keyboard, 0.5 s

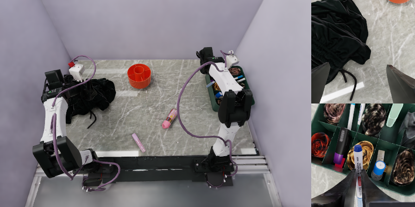R 380 763 624, 80 51 33, 37 2 -93, 10. L -331 739 502, 32 60 74, 94 -12 -31, 86. Camera 956, 2 86 50, 100 -2 0

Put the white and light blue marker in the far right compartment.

R> d108 r8 w56 i2 e13 l10 x10
